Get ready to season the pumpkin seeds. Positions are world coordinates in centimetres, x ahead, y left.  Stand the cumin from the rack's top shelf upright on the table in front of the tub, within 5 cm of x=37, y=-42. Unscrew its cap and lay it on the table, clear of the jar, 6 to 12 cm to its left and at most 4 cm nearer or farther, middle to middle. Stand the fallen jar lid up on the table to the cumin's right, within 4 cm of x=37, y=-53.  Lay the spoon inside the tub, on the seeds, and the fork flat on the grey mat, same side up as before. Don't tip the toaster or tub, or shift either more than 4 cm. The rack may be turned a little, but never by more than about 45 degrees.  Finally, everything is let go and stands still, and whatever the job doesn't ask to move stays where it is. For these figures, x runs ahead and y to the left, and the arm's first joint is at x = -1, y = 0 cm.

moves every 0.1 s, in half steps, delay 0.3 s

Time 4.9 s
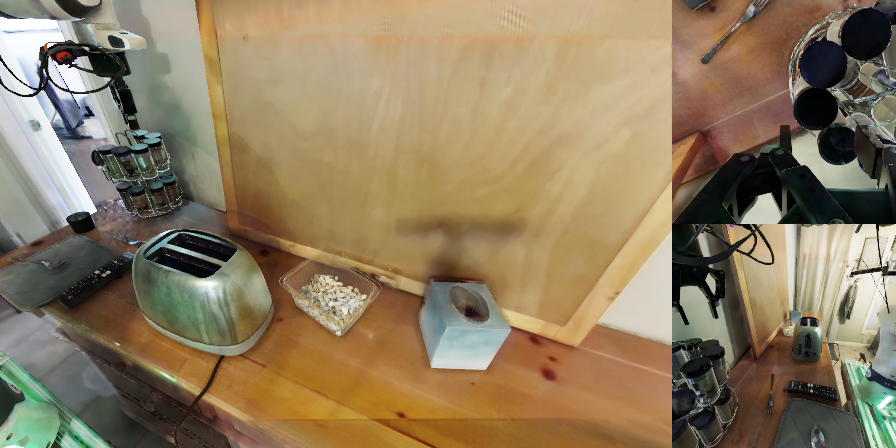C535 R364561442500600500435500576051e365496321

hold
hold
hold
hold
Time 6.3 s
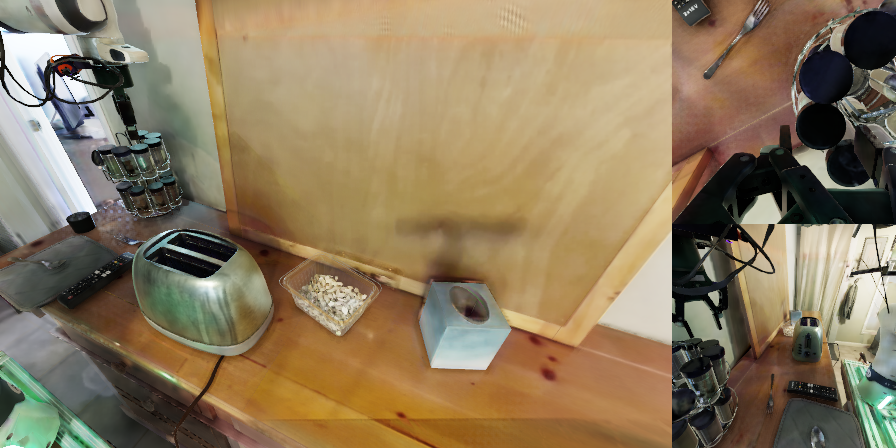C535 R363569441500600496440503580051e365497323

R502534502506500499500
R502532502
R503524504506500499500
R505516503506502499500
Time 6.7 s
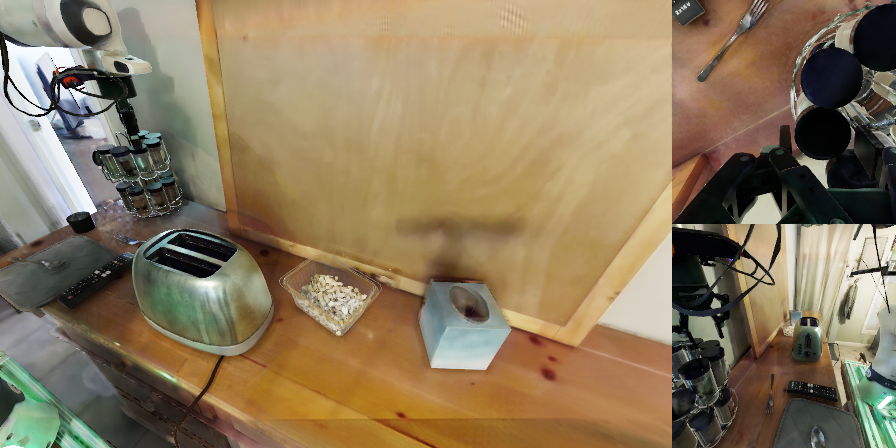C535 R363574441500600497440503580051e366497324

R505510503506502499500
R505506503506500499500
R504506501506500499500
R504506501
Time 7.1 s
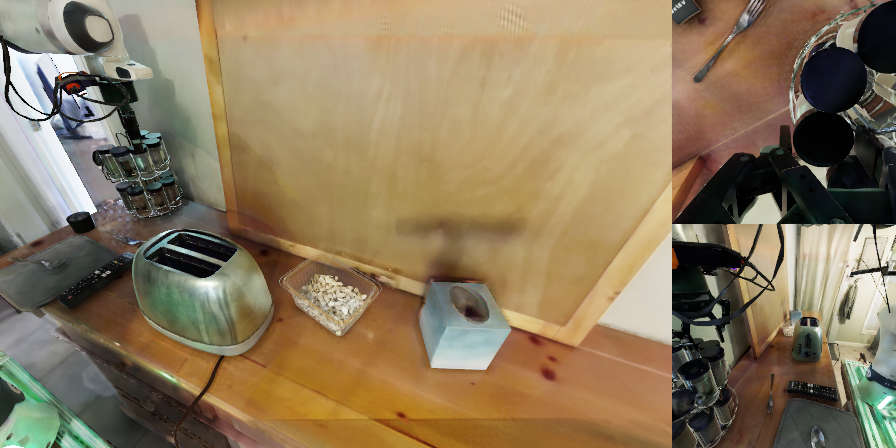C535 R363577441500600497440502580051e366497324

R504506499
R503502495
R505498493
R503496493
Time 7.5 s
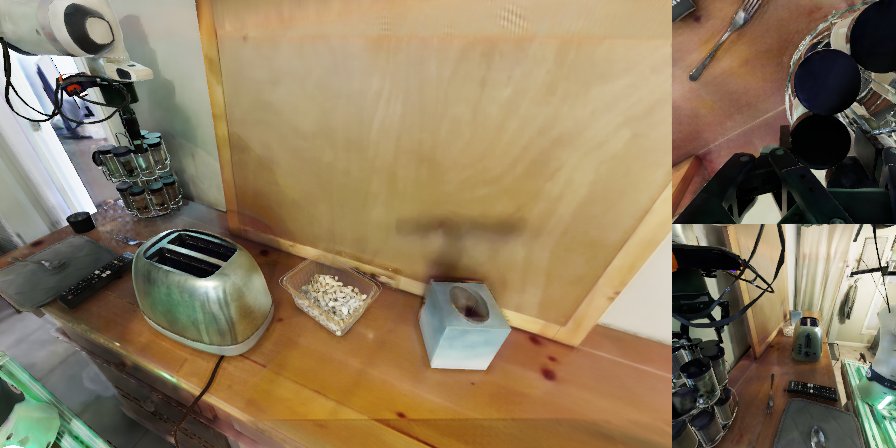C535 R363578442500600499440501580051e366497324

R501496496
hold
hold
hold
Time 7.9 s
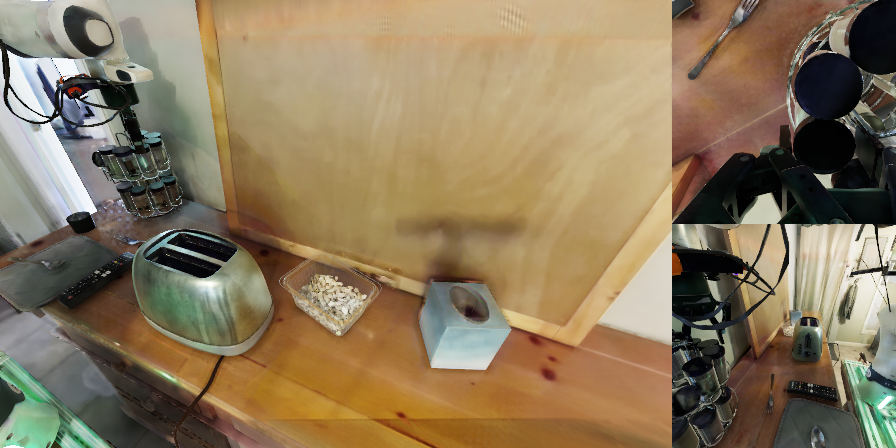C535 R363578442500600500440500580051e365496323

hold
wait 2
R498500502500500502460
R498500502500500502460
R498500502500500502460
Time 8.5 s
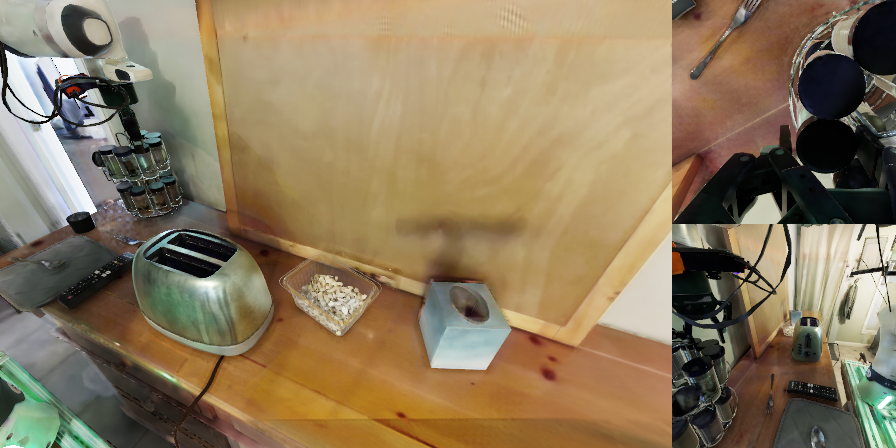C535 R363578441500600500440500580051e365496322

R498502502500500502460
R498502500500500502460
R498502500500500502460
R496502501
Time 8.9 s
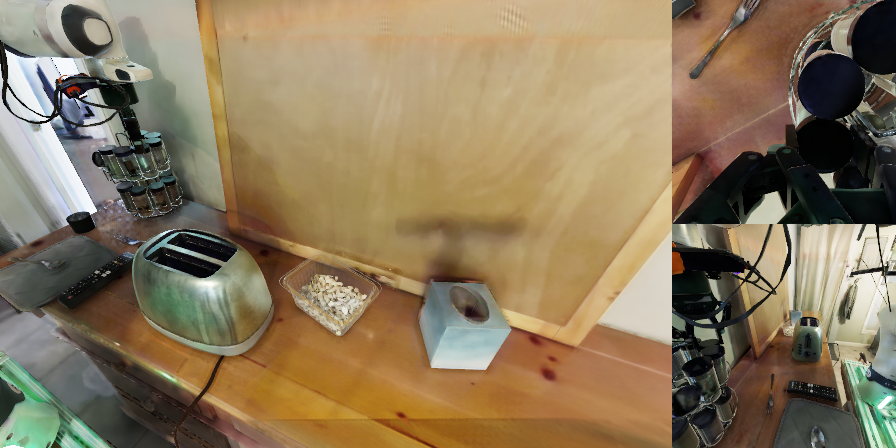C535 R363577441501600500441500580044e365496322

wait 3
R497482507
R497460510504498499490
R498436512
R500416512
R505390505502500500490
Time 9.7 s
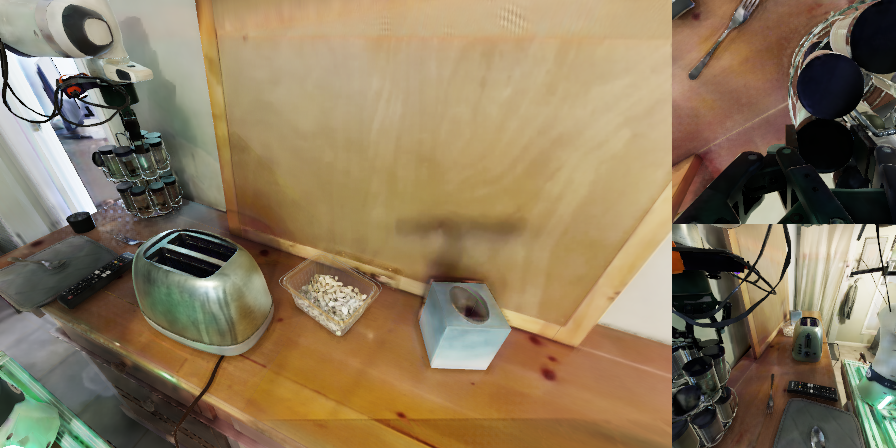C535 R363577442500600500441500580044e365496322

R507372503
R545396461496502499490
R583430419487502496490
R619466386486504498490
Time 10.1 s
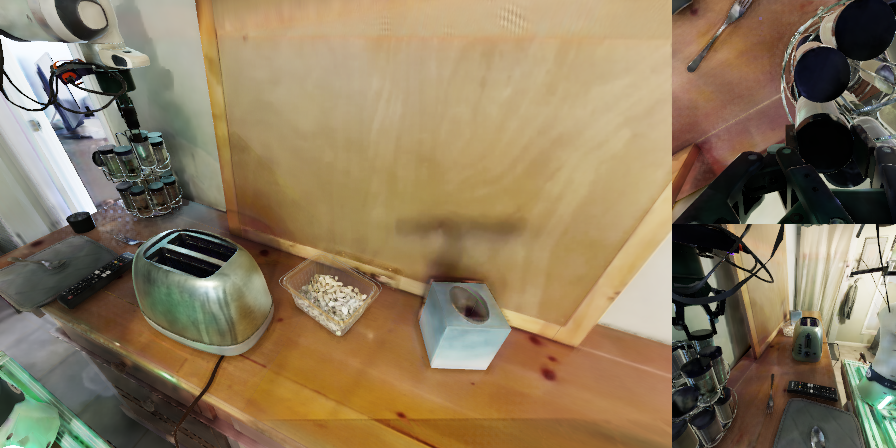C535 R363568444500600503440497580044e365496321

R636488369486506498490
R641498362488506500490
R637502357488506500490
R630502356490506499490
